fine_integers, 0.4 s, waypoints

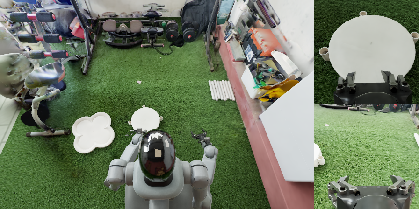R 429 -347 233, 80 19 -57, 25 -97 3, 97. L 466 177 112, 59 1 -81, 0 -100 -1, 61. Camera -93 -9 1641, 49 2 -87, 2 -100 -1
42866,-34659,23254,-26810,-3590,-14174,9660,46641,17672,11187,-29744,-5,-9771,6053

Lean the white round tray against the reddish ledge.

42866,-34659,23254,-26810,-3590,-14174,9660,41664,11851,7476,-30433,222,-7969,6046
